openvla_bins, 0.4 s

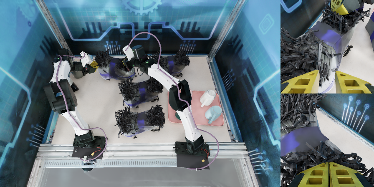R -101 -214 1011, -65 -23 72, 66 -65 38, 0. L -277 -174 969, 80 -15 59, 40 86 -32, 19. Camera 963, 0 -50 -86

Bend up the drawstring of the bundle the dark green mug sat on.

127 117 111 139 120 133 0 128 128 128 128 128 128 52
